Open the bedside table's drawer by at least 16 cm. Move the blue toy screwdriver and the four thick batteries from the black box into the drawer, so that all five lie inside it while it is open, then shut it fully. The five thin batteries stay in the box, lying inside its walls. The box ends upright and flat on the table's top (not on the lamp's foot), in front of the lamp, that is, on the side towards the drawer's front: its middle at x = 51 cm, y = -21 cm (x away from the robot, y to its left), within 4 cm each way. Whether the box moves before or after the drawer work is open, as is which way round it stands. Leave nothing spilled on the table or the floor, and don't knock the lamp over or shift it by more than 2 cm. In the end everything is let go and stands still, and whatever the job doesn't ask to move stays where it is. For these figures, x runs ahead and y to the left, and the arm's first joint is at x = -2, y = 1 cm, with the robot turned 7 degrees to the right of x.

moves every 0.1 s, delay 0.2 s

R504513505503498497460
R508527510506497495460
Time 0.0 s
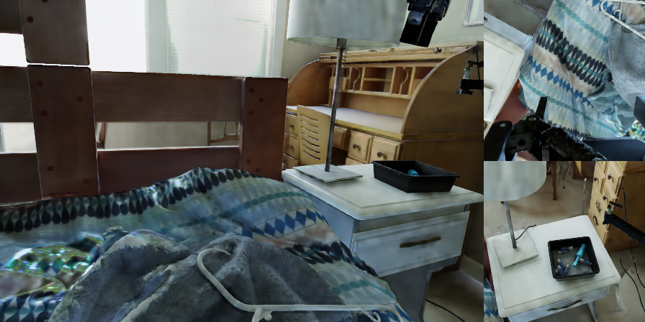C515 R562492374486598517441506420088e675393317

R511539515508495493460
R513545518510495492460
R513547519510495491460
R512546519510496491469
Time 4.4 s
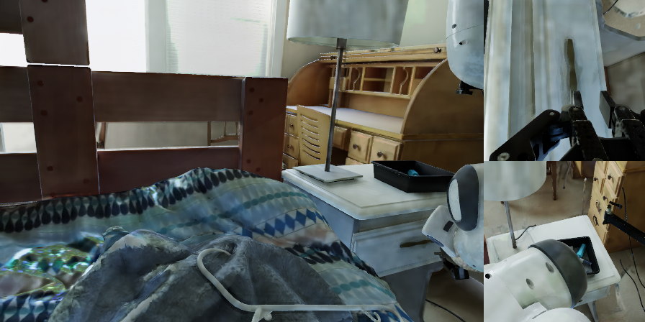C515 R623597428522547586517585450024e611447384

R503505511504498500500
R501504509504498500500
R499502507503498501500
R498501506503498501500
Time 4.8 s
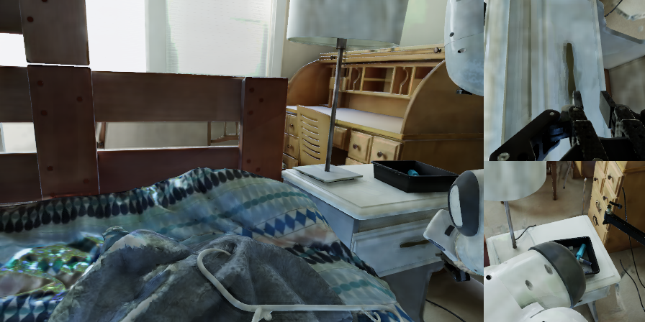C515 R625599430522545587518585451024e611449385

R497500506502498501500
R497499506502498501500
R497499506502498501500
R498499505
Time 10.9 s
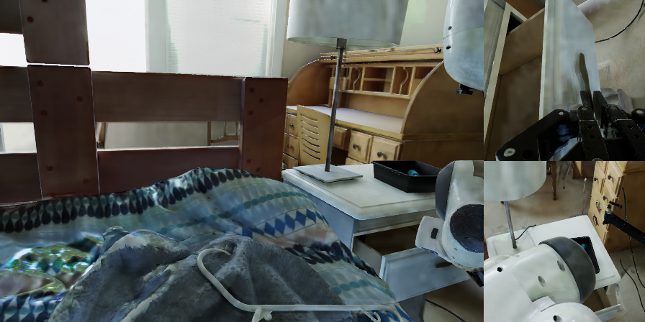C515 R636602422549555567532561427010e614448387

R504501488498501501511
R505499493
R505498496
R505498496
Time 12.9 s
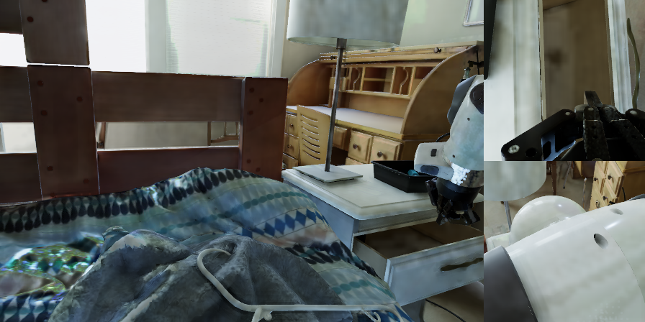C515 R620580427520583551533544416000e636418382

R501544515
R502532516
R503518515504500500500
R505508513505500500500
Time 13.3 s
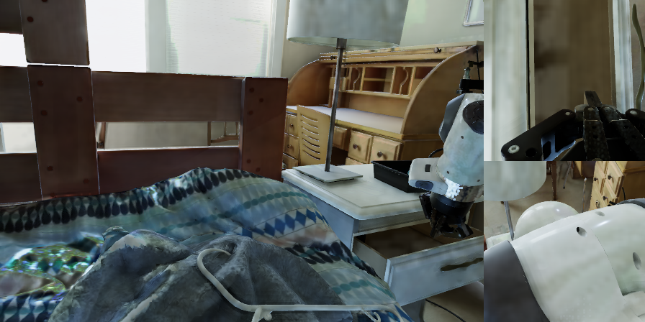C515 R619591427520585549535540415000e634425387

R508503506502500500500
R511501499499499501500
R516501487494499501500
R521499479491498501500
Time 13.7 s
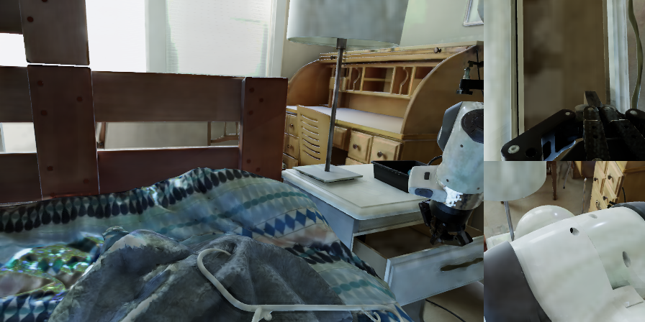C515 R619593425519586547535539415000e633427389

R526499471487498501500
R529498466486498500500
R527498472489498499500
R525498477492498499500
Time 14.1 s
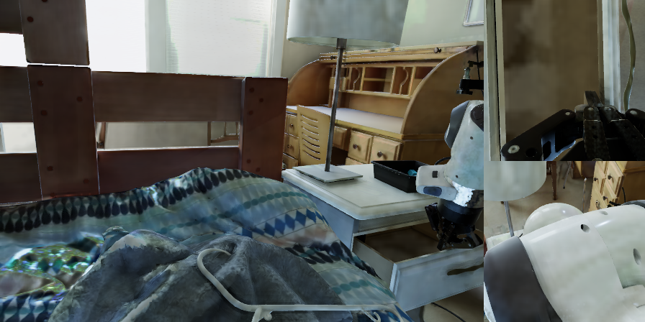C515 R622593418516592537536530412000e636426389

R523498481493498499500
R522498485494498499500
R521498487495498499500
R520498491496499498500
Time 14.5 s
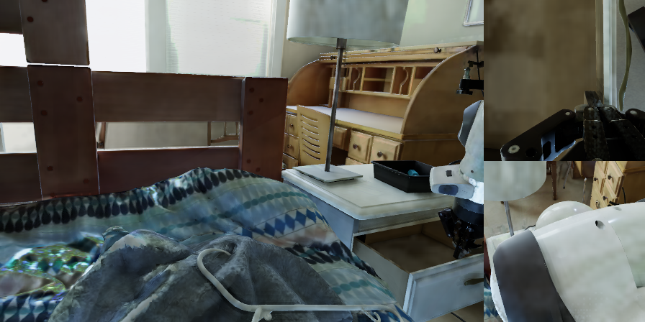C515 R625593410514595528537521410000e638425389

R519498493497499498500
R519498495497499498500
R519498495497499498500
R519498495497499498500
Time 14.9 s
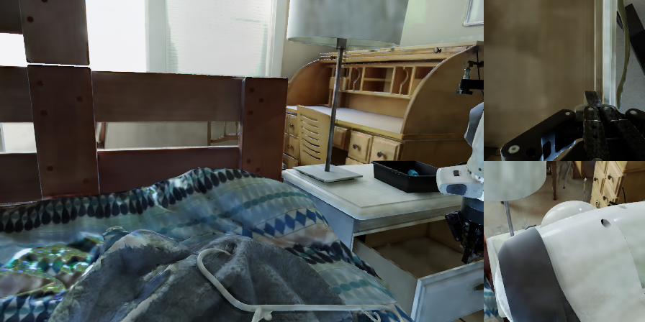C515 R626593406513596524538517409000e639424389

R519498496
R518498498
R517498500
R516499502
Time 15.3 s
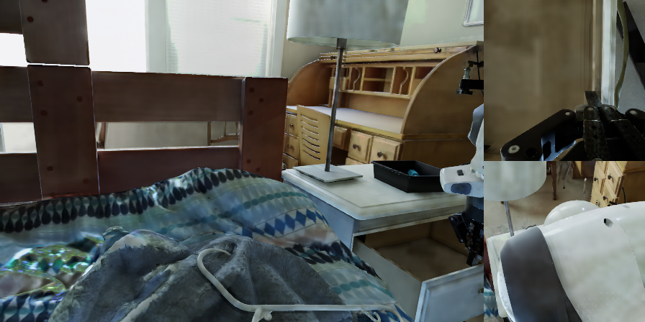C515 R627593404513597521539514409000e640424389

R516499503
R516499504
R516499504
R515500504
R511500503
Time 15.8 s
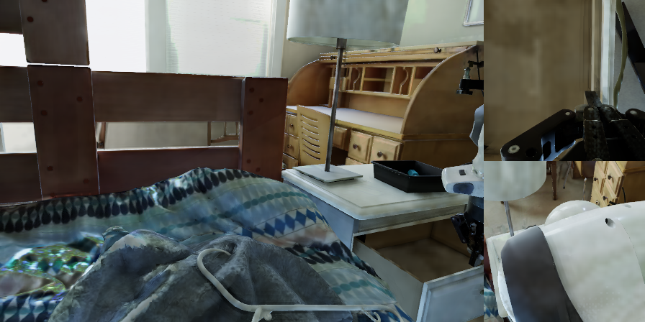C515 R628593404513597521539514409000e640423389

R506501502
R503501501
hold
hold
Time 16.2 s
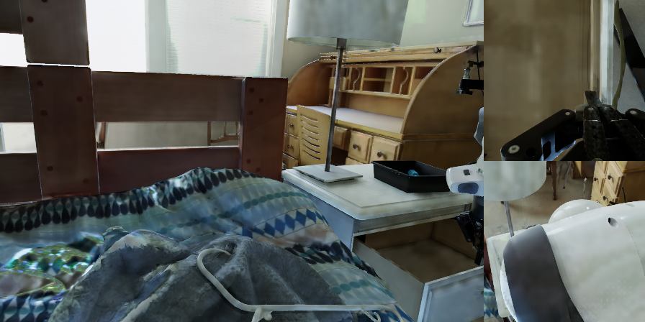C515 R631592404515597521539514409000e641423389

hold
R497479509
R494456518501502499500
R493435528502503499525
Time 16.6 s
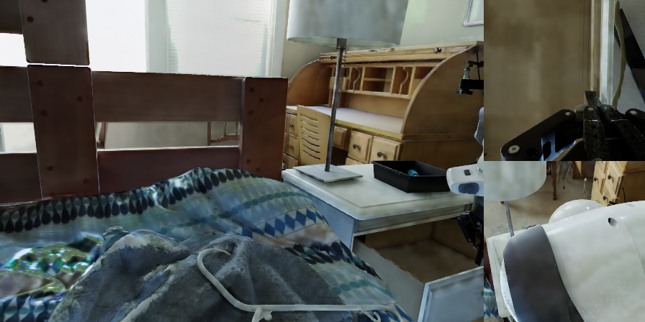C515 R631592404515597521540513409000e641421387

R488420537504503500525
R486433529505502502522
R488433530505502502512
R492434531504503501500
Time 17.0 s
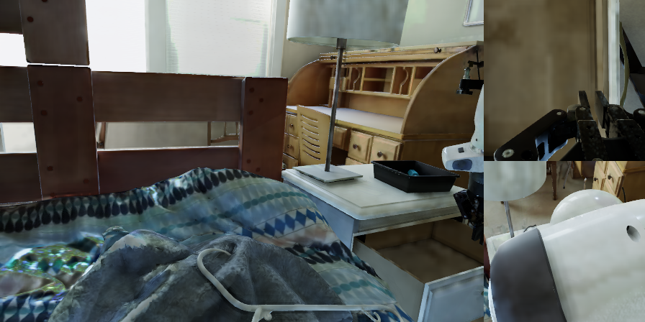C515 R632577413519596521536513408022e644412378

R495441540504503499500
R496447548504503499500
R497460550504503498500
R496472551504504498500
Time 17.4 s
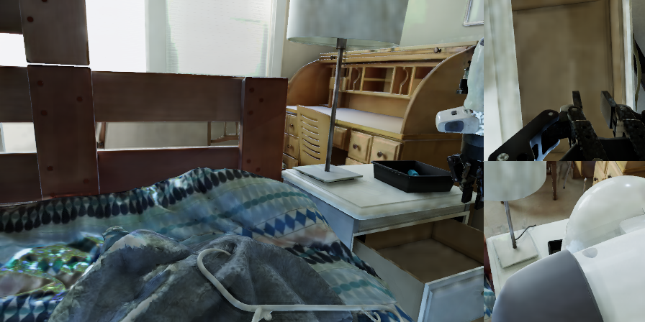C515 R631562422520595523533515407026e650403368

R494483554504504498500
R491491558504503498500
R490498557503503499500
R488503554502503499500
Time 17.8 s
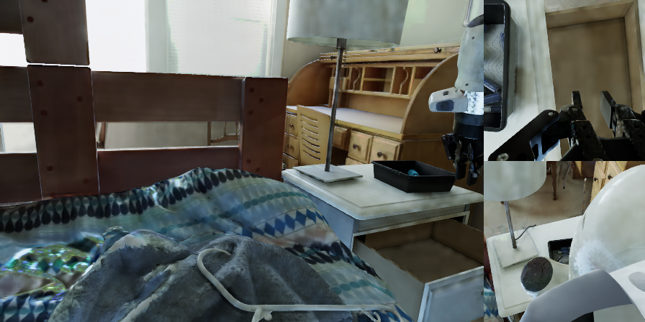C515 R633555434523594525530518406026e652401365

R488507548
R487507537
R486506532501501500500
R487504529
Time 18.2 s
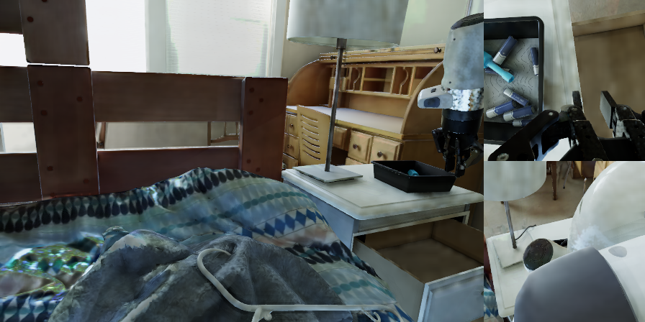C515 R633555444524594525528519406026e651403369

R487503529502501500500
R487502528
R487502526
R487502525501501500500
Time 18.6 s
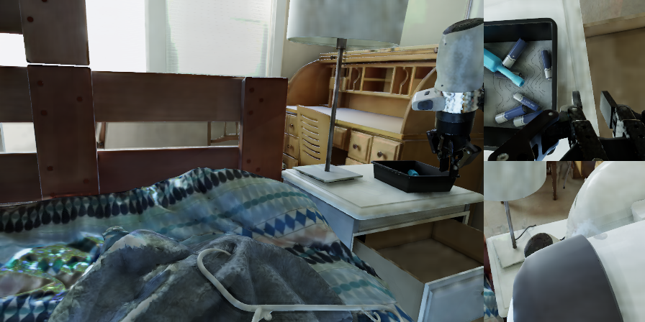C515 R633556449525593526527519406026e650405372

R488502525
R488501525
R487501521
R487501518
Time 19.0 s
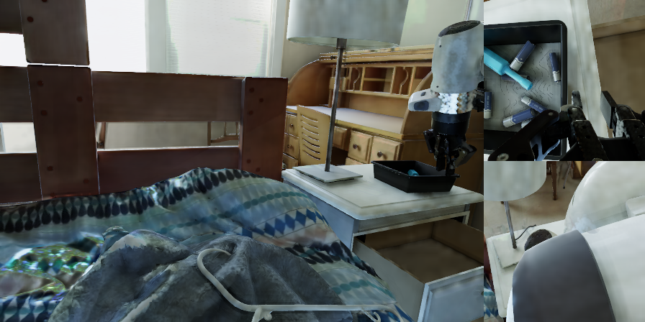C515 R633557452525593526527519406026e649406373

R487501515
R487500514
R487500514
R487499514
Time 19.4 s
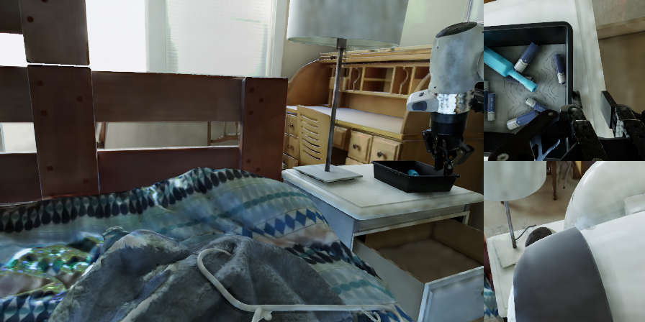C515 R633557453525593526527519406026e649407374

R489500512
R492501508
R497501504
hold
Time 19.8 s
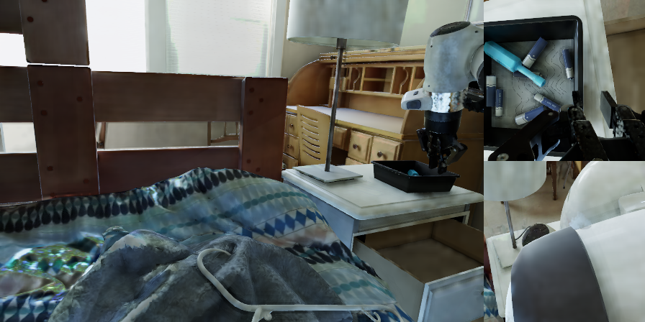C515 R630557456525593527526520406026e648408375

hold
R501499499
R501498499
R500498498
